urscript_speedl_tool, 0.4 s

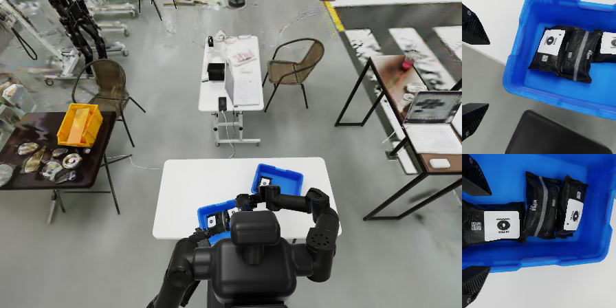R 11 1437 533, -50 86 7, -23 -21 95, 88. L -191 1360 327, -8 98 19, 41 21 -89, 75. Camera 1540, -2 84 54, 100 2 0

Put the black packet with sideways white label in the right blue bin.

speedl(in_tool([-0.019, -0.020, 0.106, 0.00, 0.00, 0.00]), a=5) # right
rq_move(36) # right
speedl(in_tool([0.000, 0.000, 0.000, 0.00, 0.00, 0.00]), a=5) # left
rq_move(68) # left
